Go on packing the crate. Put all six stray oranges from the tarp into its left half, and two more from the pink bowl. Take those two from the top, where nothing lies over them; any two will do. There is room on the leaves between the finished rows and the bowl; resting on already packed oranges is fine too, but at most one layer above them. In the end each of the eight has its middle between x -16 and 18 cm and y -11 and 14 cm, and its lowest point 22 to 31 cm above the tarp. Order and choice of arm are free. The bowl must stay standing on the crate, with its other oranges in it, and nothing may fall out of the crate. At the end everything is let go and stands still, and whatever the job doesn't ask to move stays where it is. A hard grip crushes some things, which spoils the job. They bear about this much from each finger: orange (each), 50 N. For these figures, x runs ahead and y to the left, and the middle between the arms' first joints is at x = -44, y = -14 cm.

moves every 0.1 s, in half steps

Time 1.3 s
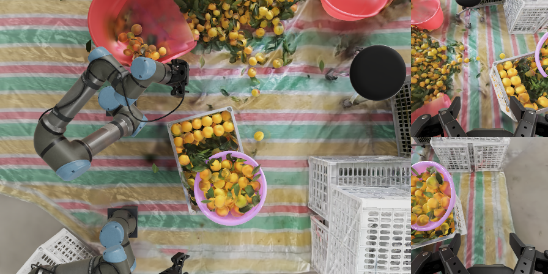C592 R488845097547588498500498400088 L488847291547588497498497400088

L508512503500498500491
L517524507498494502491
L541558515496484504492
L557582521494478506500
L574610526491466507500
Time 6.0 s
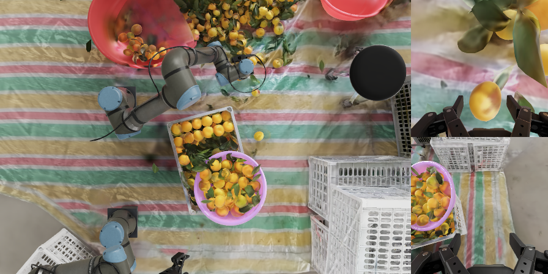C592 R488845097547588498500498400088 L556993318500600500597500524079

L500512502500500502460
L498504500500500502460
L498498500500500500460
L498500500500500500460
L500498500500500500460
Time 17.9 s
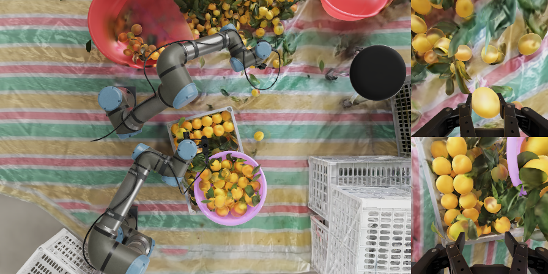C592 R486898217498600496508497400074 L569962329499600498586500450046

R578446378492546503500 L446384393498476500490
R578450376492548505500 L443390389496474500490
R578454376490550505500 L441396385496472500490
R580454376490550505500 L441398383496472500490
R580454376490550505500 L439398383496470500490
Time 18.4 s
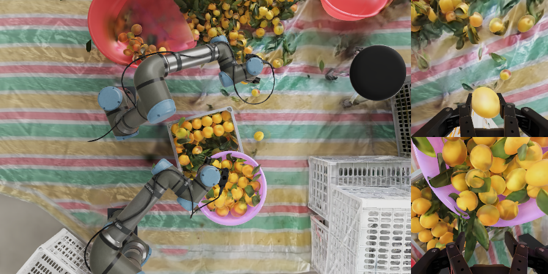C592 R505887188492599490470488405074 L555938304499600496595499470046

R580458376492548505500 L439398383496470500490
R578460380492542503500 L439400383496468500490
R575460384494536504500 L439400383496470500490
R564466401494526504500 L437404379496470500490
R553472418496518502500 L436410377496470500490
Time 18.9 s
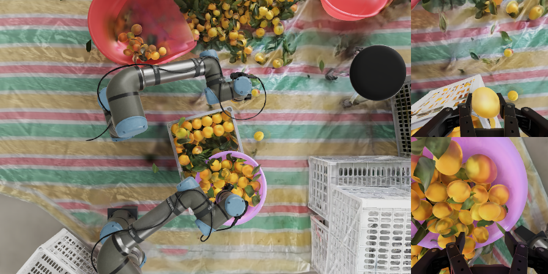C592 R521878162485598488445482419074 L541916277500600493600499494046

R534482447498508500500 L432426368496470500490
R523488464 L428440366496472500490
R509496485 L425466358496474502490
R504498494 L423482357496476502490
L425512358496478500490
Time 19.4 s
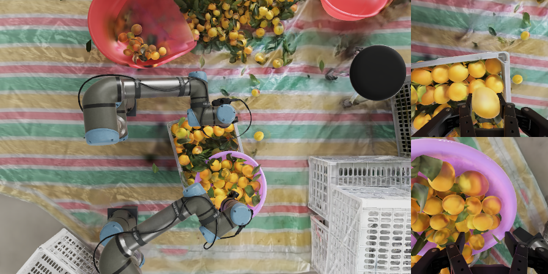C592 R525876156485598488443482420074 L524907245502599490599500516046

L427526364498480500490
L439542387498486500490
L451540408498490500490
L471532441
L479522460
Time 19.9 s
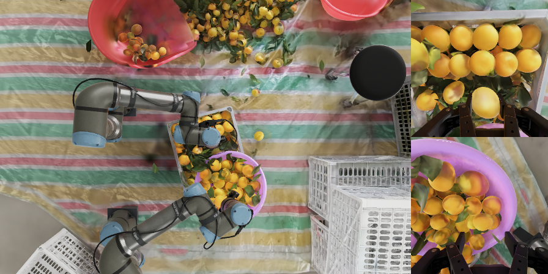C592 R525876156485598488443482420074 L513915223503599489597500525046

L491512483
L495506492
hold
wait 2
R498516500 L500512496
R494530500 L500526494
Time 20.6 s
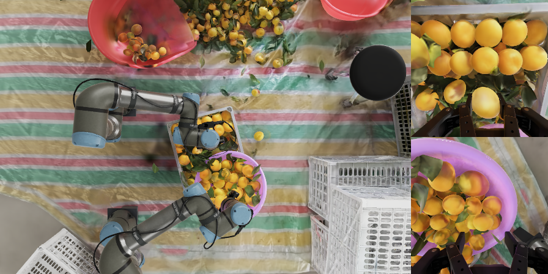C592 R525878156485598488443482420074 L512917222503599489597500525046

R486566497 L503556492
R482586495 L503574490
R483588493 L503576490
R486572495 L501562490
R490546495 L500542494
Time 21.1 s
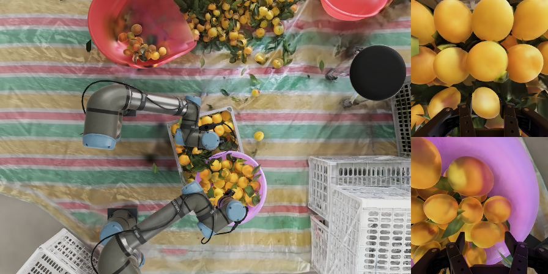C592 R522895154485598488443481420074 L513931220503599489597500525046

R494534498 L500530496
R498512500500500500460 L500514500500500500514
R498504500500500500460 L500508500500500500510
R498498500500500502460 L500502500500500500510
R500500502500500500460 L500502500500500500505
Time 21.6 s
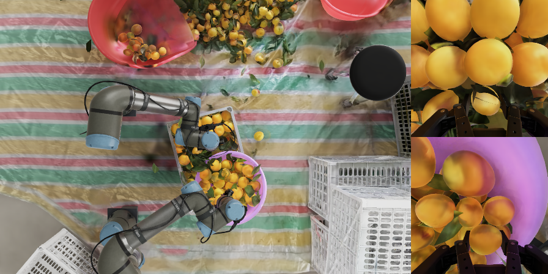C592 R521897154485598488443481420054 L513934219503599489597500525056

R500500502500500500460
R500500502500500500460
R498500502500500500460
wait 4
L500484502
L500470502
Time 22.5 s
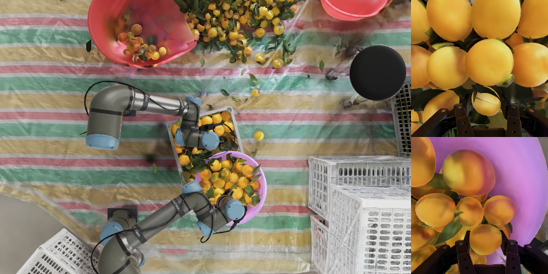C592 R521898154485598488443481420053 L512933220503599489597500525056

L501430508
L505402514
R502486500 L522390546500500500517
R506472502 L538400573502500500517
R507442511 L560428607502500500517
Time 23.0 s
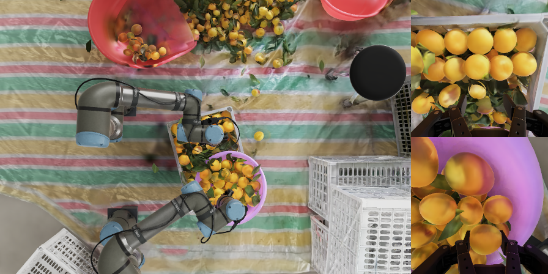C592 R522894155485598488443481420053 L517913229502599489597501525071

R509426519 L568450624
R492434554502492500490 L578480635502500500500
R477452584504482498490 L578496635504500500500
R456484619506468496490 L578514635
R449498632508462495490 L576524634504500500500
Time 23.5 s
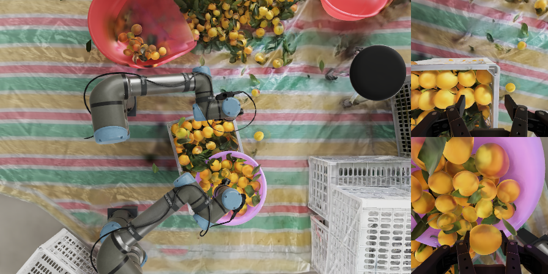C592 R517884172488599489454484413053 L534911259502600491597500525073

R443520640510454495490 L576540632504500502500
R443526638510450495490 L574548628
R443534636510446495490 L572562624504500500500
R443538636510446495490 L571568622504500500500
R443546636510448495490 L569578618506500500500
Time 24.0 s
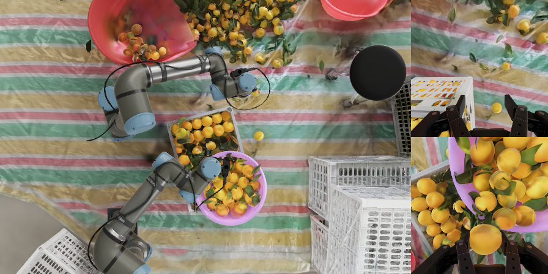C592 R504890204496600494492494401053 L551924288501600494597500525073

R443548636510450495490 L567582616
R446548630508456497490 L563588611504502500500
R448548626506462496490 L563592611504502502500
R457542607504474498490 L564594609
R465534590504482498490 L564594609504500500500
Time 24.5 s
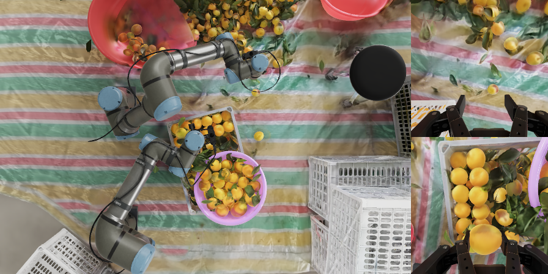C592 R492901232499600499522499402053 L566944313500600497597501524073

R479522557502492498490 L562594609
R485516539 L562596609504500500500
R495508518 L560592605
R499504508 L558590603504500502500
L547576586
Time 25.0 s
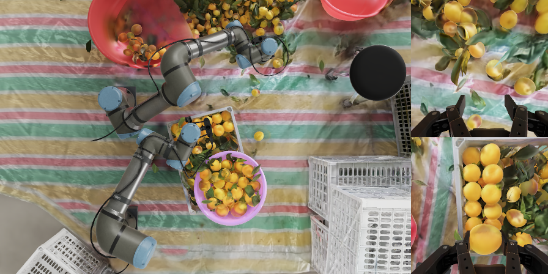C592 R489903238500600500524500403053 L580965337500600499597500524073

L540566573
L526542546
L517528533
L505510514
L501504508
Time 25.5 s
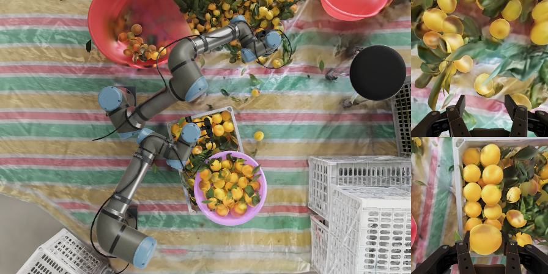C592 R489903238500600500524500403053 L585973346500600500597501524073

hold
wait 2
R500518500 L500514502
R500534500 L502530502
R500560500 L502564502
R502572498 L502586502500498498500
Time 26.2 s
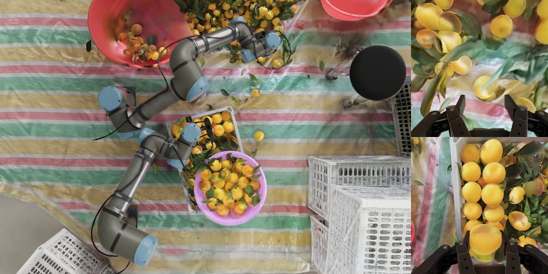C592 R490910238500600500524500403053 L585981346500600500597500524073

R500562498 L500588502
R500542498 L500574502
R500520500500498500514 L500552500
R500512500500498500510 L500536500
R500504500500498500510 L500514500500500500460
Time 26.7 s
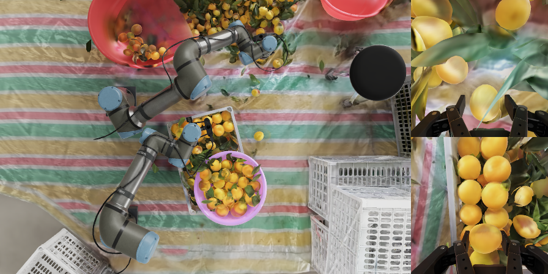C592 R490917238500600500525500403061 L585994346500600500597500525073

R498502500500500500505 L500504500500500500460
L500500500500500500460
L502500500500500500460
L500500500500500500460
L500500500500500500460
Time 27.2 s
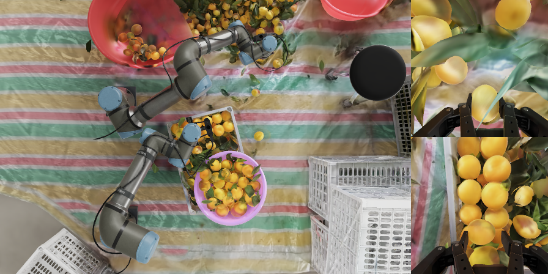C592 R490918238500600500525500403063 L585994347500600500597500525045

L500502498500500500460
L500500500500500500460
hold
R500484500 L500486500
R500470500 L500470500
R501442488 L496436494
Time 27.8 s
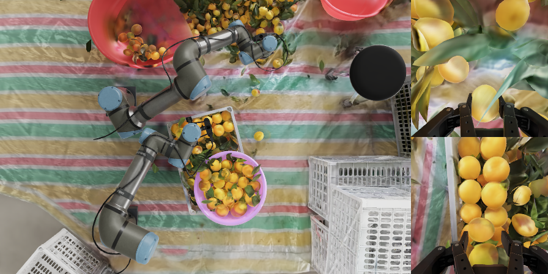C592 R489915238500600500525500403063 L584991346500600500597500525045

R500426476 L497412488
R501414434500502496525 L483388459
R500414402501504492525 L473378432
R500420372501506488524 L461374409498500500490
R499426365501506488511 L458378402
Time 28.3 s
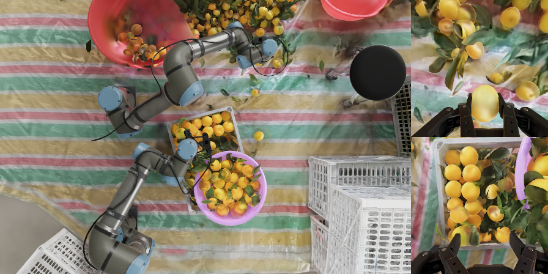C592 R489897219505600500523499403088 L578967334500600499597501525045

R499434359501508486500 L454386396496500498490
R499436357501508486500 L454388394
R499438356501508484500 L454390392496500498490
R499440356501508484500 L454390392496500498490
R497440355501508482500 L453392390494500498490
